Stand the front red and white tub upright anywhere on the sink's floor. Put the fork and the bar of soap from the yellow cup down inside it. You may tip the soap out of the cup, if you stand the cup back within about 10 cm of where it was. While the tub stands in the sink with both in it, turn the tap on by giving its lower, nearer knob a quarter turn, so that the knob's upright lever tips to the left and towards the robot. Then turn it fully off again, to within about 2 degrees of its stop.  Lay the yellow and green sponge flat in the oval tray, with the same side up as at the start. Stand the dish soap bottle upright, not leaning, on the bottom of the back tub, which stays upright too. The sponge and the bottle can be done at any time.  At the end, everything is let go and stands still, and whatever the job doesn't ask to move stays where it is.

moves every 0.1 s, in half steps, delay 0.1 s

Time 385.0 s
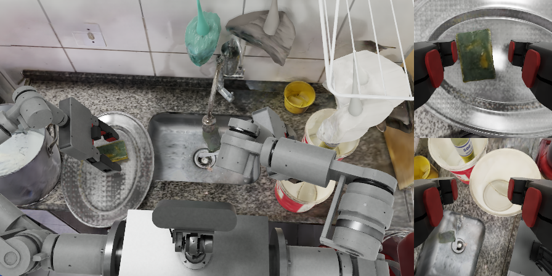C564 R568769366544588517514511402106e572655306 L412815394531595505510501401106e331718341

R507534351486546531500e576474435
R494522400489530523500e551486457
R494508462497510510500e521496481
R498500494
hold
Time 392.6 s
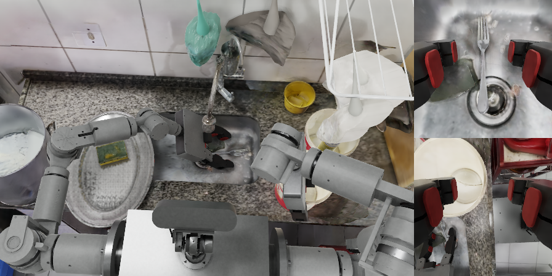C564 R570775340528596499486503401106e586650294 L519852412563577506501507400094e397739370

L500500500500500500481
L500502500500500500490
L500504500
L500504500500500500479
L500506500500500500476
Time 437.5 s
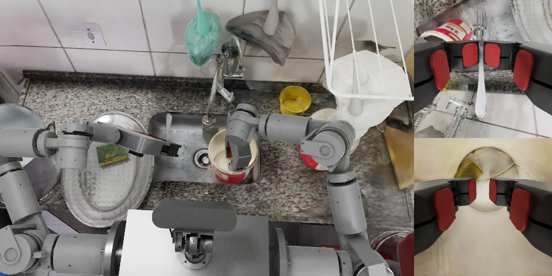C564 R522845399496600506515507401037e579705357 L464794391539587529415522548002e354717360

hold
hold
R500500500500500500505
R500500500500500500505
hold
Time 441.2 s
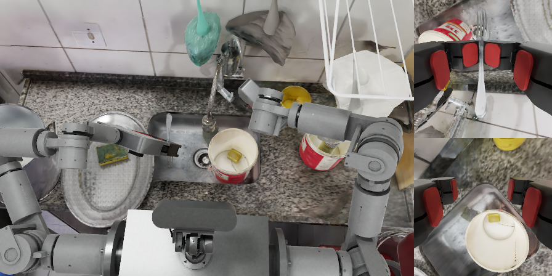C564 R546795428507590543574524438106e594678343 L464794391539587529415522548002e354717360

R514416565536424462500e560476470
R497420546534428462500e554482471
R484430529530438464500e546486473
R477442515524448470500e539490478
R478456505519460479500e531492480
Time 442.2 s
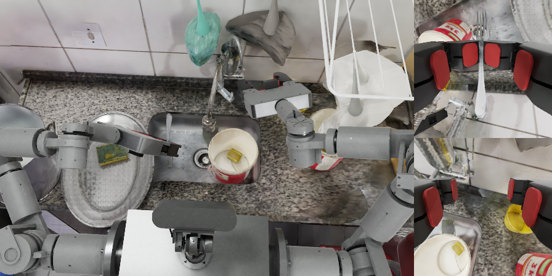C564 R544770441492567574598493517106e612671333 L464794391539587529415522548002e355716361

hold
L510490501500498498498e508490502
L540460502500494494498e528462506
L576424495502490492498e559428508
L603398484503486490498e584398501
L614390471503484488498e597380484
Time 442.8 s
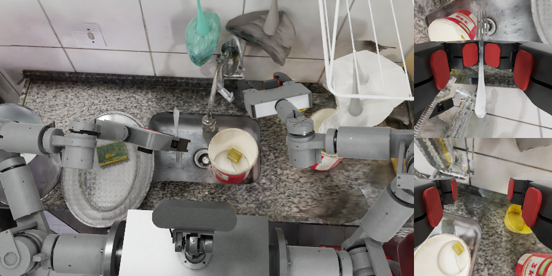C564 R544770441492567574598493517106e612671333 L475783391541585532413526543002e363706361

L616394459503482490498e604376464
L605410449504482492498e605382448
L587432449504482494498e592402438
L564456458504486496498e573428443
L538478474502492498498e544460461
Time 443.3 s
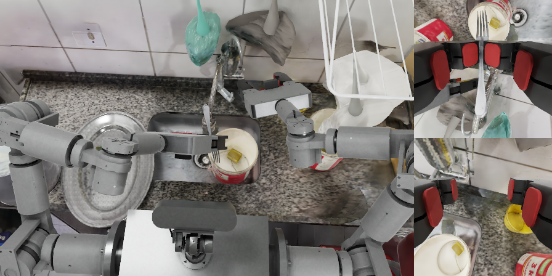C564 R544770441492567574598493517106e612671333 L502759379543580541410533529002e387679351

L513492489e517484485
hold
hold
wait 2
L508514506498498500498e508504504
L527554518492498502498e533518516
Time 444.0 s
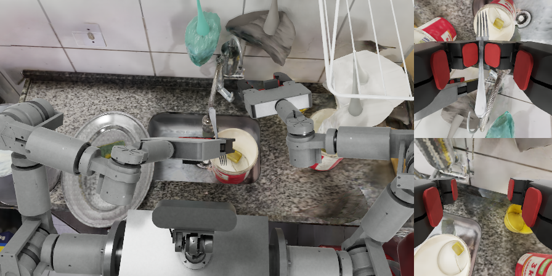C564 R544770441492567574598493517106e612671333 L505758377542580542410533527002e394675348

L546604535484498507498e560538528
L557650549483498511498e582558535
L559682554485500513498e596576536
L556694557489504513498e598588528
L549688551495506512498e593590516
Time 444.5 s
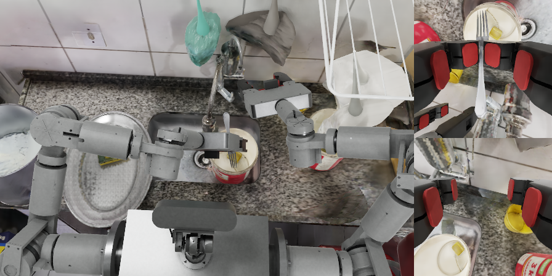C564 R544770441492567574598493517106e612671333 L518793389534588532407529521002e411688354

L538666540501506510498e583584507
L528628526502508508498e560566500
L519574513502506504498e536542498
L508528502e514516499
L502506500
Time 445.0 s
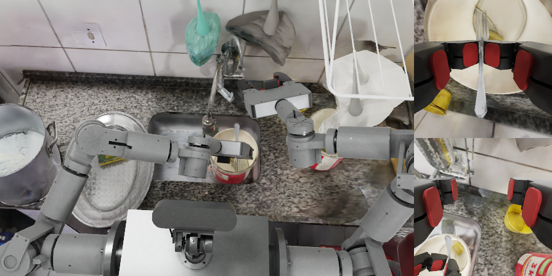C564 R544770441492567574598493517106e612671333 L526826398530590531406522526002e428705356

hold
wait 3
L500512502
L500524504
L502526504
L502516502
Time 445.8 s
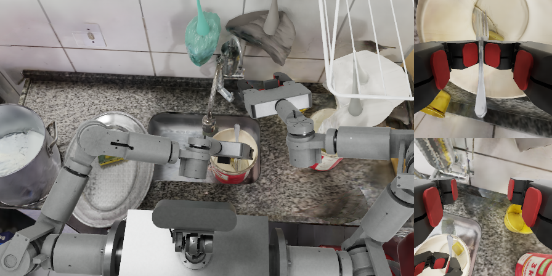C564 R544770441493567574598493517106e612671333 L526829398530590531406522526002e428707356

L500516502e497526510
L500520504e497534512
L500512502500500500514
L500502500500500500511
L498498500500500500534
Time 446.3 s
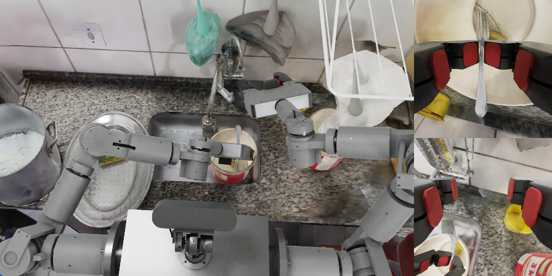C564 R544770441493567574598493517106e612671333 L528832399531590532406522527007e428711358

L498498500500500500530
L500482498500500500507e494508506
L498468496500500500518e490502507
L495442490
L495418484
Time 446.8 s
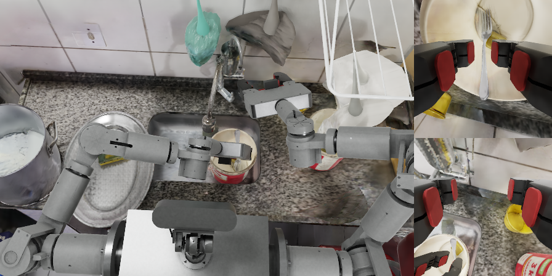C564 R544770441493567574598493517106e612671333 L527828398530590531406522526037e427710358

L495402480500500500511
L495398478500500500518
L493406480500500502540
L493414482500500502540
L494452492500500500532
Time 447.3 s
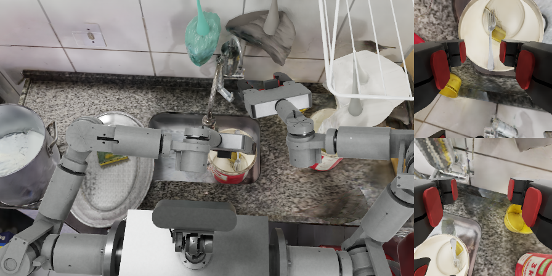C564 R544770441492567574598493517106e612671333 L525802393530590531406522526076e424699355

L498490496500500500537
L500502498500500500506
hold
hold
hold
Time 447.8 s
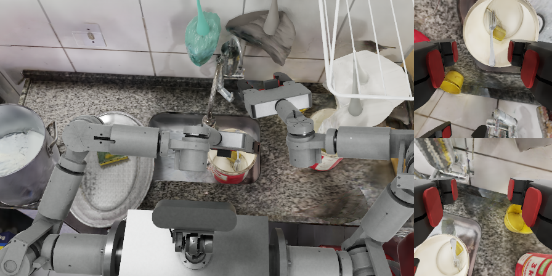C564 R544770441492567574598493517106e612671333 L525799392530590531406522527106e422696355

hold
L492502498e494502504
L469506490496500502500e475506516
L439508482492502504500e450512529
L414510477492502504500e424518539
L396508476494502502500e404526542
L387504481e390536541
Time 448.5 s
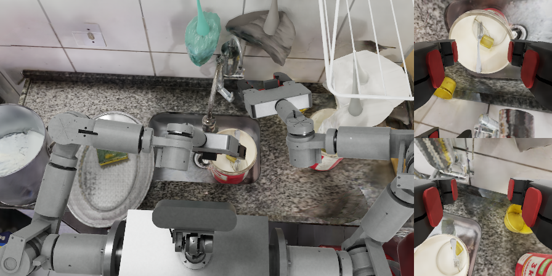C564 R544770441492567574598493517106e612671333 L510801387528592526406521527106e411699360

L385498491e388542533
L388494499502500498500e389546523
L394494504506498496500e393546513
L410494509508496496500e410542505
L430496508506496498500e434534500
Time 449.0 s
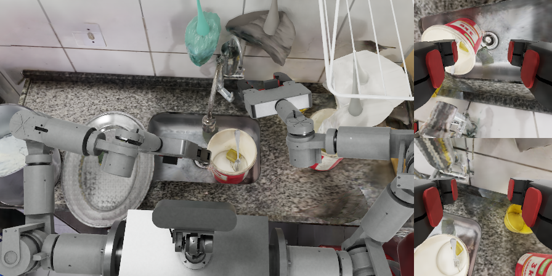C564 R544770441492567574598493517106e612671333 L481800385529591528406522527106e384710367

L458496509e460520498
L484498503e484508499
hold
hold
hold
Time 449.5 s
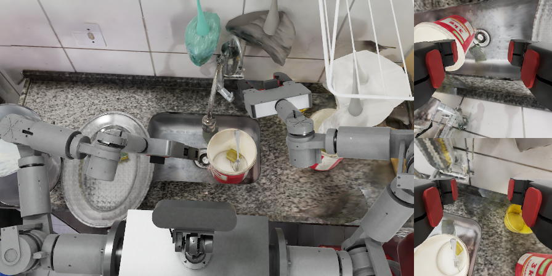C564 R544770441492567574598493517106e612671333 L473799387529591531406522526106e375714367

hold
R490504505502496502500
R478510507502494502500
R476510507502492500500e480488493
R478508499500492500500e477478483
R475502491498492500500
R481502491498494498500
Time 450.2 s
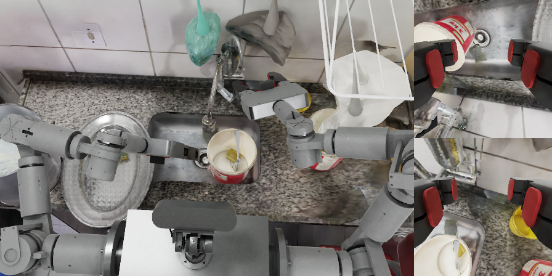C564 R539772442488567573597493523106e610670332 L473799387529591531406522526106e375714367

R483500489496492498500
R479500485494492500500e485478479
R481500487496494500500e479476477
R485500491496494498500
R483500489496492498500
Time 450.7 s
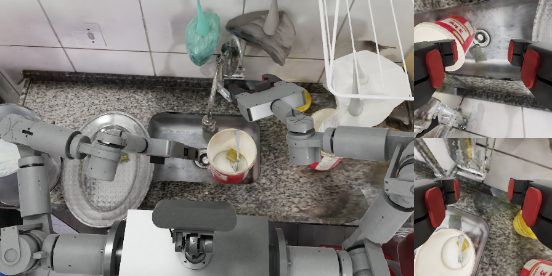C564 R535772439484570570595493529106e607667329 L473799387529591531406522526106e375714367

R483500489496494500500
R488500493e485486487
R488502493498496500500e481484485
R488502493498494498500
R490502493498494498500
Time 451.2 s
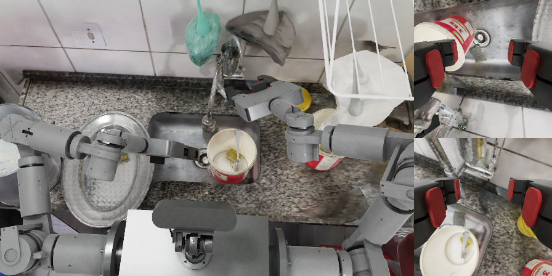C564 R531772437481571567594493534106e605665327 L473799387529591531406522526106e375714367

R490504493
R490504495498496500500
R494504496e489492491
R496506496e483488487
R496504496500498500500
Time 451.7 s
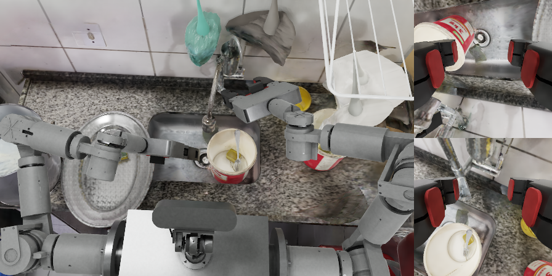C564 R528773435479572566593494537106e604664327 L473799387529591531406522526106e375714367

R496506496
R498506498
R498506498500498498500
R498504498
R498504498e490494493
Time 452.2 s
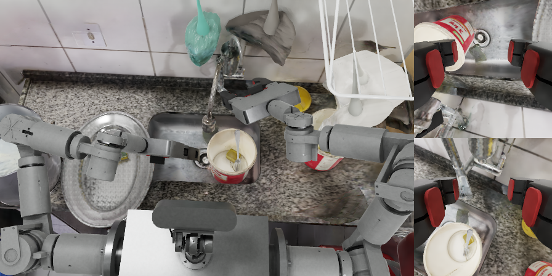C564 R528774435478572565592494538106e603664326 L473799387529591531406522526106e375714367

R498504498e487492491
R500506498
R500506500
R500504500
R500506500
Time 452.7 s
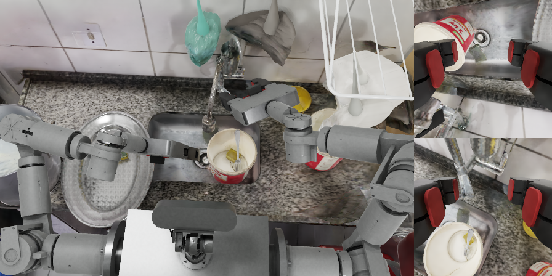C564 R527775435478572565592494538106e601663325 L473799387529591531406522526106e375714367

R500506500
R500506498
R502506498
R502506500
R500506500
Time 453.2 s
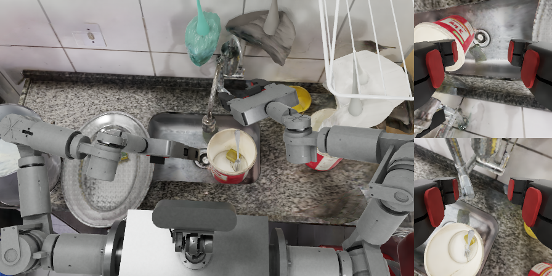C564 R526776435477572566592494538106e600663326 L473799387529591531406522526106e375714367

hold
Re494494492
Re496494492
hold
R502502498
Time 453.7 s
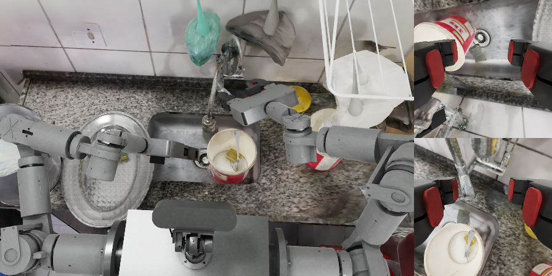C564 R526776435477572566592494538106e600663325 L473799387529591531406522526106e375714367

R502502498
R502504498
R502504498
R506484492496498498500
R507466484494498496500
R513480477494500496500
R519498477492504498500
R519500479492504498500
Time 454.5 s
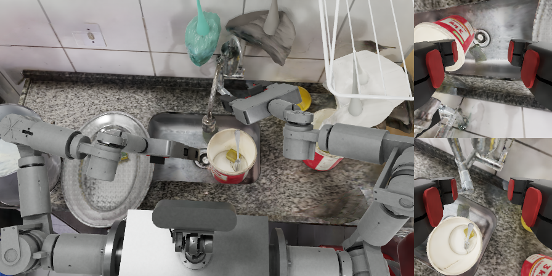C564 R529774431480576562592493539106e601661323 L473799387529591531406522526106e375714367

R519500479492504498500
R511500483494502498500e491490485
R511508485496504498500e483488485
R513512485496504498500
R515516483494504498500
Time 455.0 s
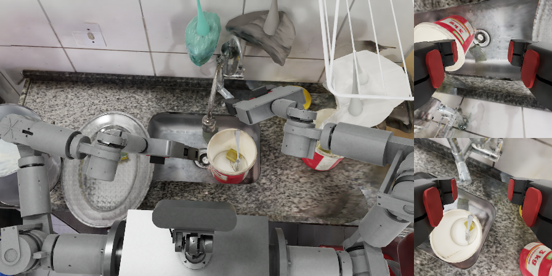C564 R533774426482579558593495536106e602660320 L473799387529591531406522526106e375714367

R515516481494504498500
R509510487
R504516496e482494493
R502524500e476494495
R500528500
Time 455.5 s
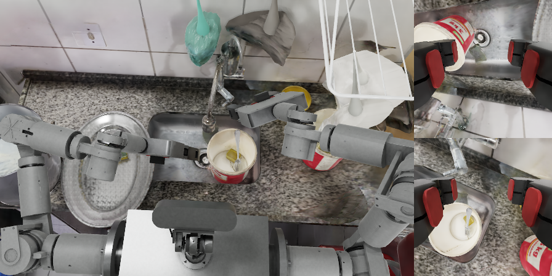C564 R535778423484581556594495534106e600660320 L473799387529591531406522526106e375714367

R500528500
R500528500
R500528500
R500524500
R496522506
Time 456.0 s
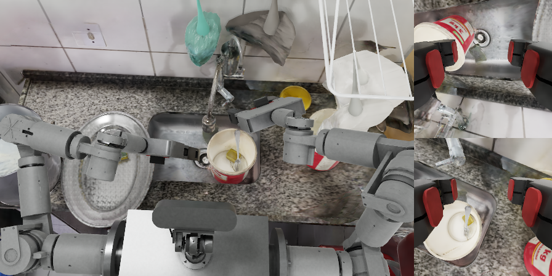C564 R535786423484581556594495534106e596660321 L473799387529591531406522526106e375714367

R491522511502498500500
R491524511504496500500
R489524513504496502500
R491522511
R487518513504496502500
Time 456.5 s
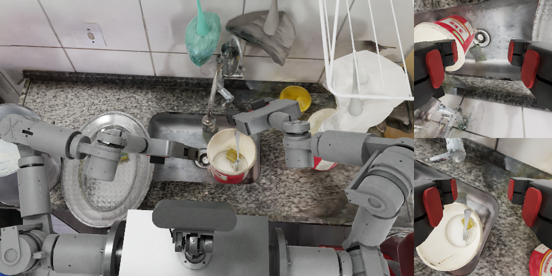C564 R533792426483580557593495536106e591661323 L473799387529591531406522526106e375714367

R485514517508496502500e514518529
R483512519508496502500e531526540
R481510521506494502500
R487508513504496502500
R487490513506496502500
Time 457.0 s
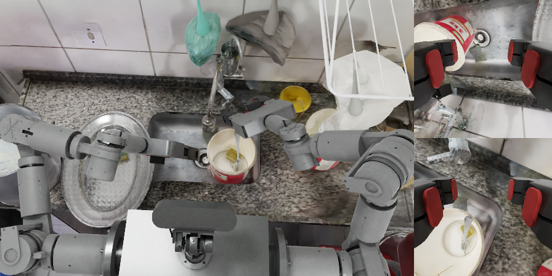C564 R529796430479577561592494539106e593665329 L473799387529591531406522526106e375714367

R485470519506496502500
R493460512
R498454504e511486481
R500454502e517488483
R500454500
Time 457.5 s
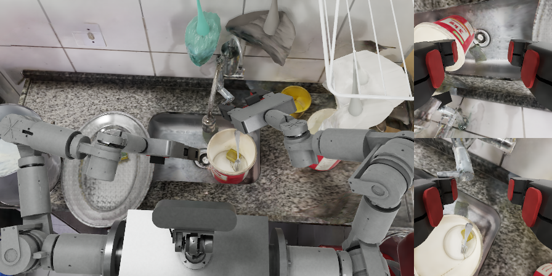C564 R528788433478575562591493541106e595664327 L473799387529591531406522526106e375714367

R502454502502502502500
R500454502
R506462506502504502500
R515470511502508502500
R519478511502508500500
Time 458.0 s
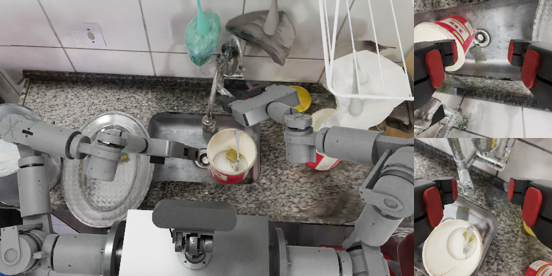C564 R528777434478574564592493539106e597661322 L473799387529591531406522526106e375714367

R519484511502508500500
R512492507502506502500
R508496506
R506498504502502500500
R506500504
